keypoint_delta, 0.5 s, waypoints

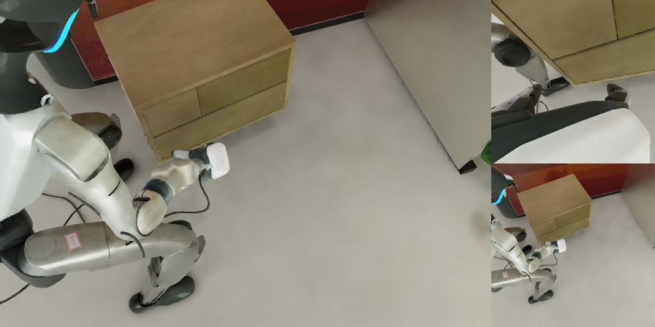R -154 1005 537, -62 53 58, 79 43 44, 94, tips -14 80 182, -10 189 173, -18 119 111, -38 113 100, -60 114 95. L -422 794 783, 12 92 -37, 32 32 89, 98, tips -3 71 183, -7 187 180, 3 113 110, 24 115 104, 44 119 101. Camera 1346, -1 90 44, 100 1 0

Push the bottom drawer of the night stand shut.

done
